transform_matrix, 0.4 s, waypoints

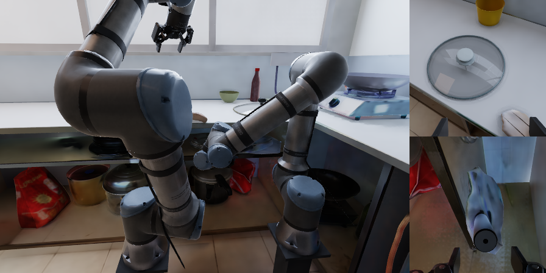R 376 -131 504, 74 -63 -23, 17 -15 97, 60. L 320 179 965, 56 32 -76, 49 -87 0, 88. Camera -554 122 935, 93 -9 -35, -10 -100 0
right matrix: 0.649 0.170 0.741 0.376 0.761 -0.151 -0.631 -0.131 0.005 0.974 -0.228 0.504; gripper: 0.060
left matrix: 0.663 0.495 0.562 0.320 0.377 -0.869 0.321 0.179 0.647 -0.001 -0.762 0.965; gripper: 0.088

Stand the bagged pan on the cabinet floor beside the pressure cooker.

right matrix: 0.649 0.170 0.742 0.376 0.761 -0.150 -0.631 -0.131 0.004 0.974 -0.227 0.504
left matrix: 0.719 0.339 0.606 0.244 0.258 -0.941 0.220 0.132 0.645 -0.002 -0.764 1.038
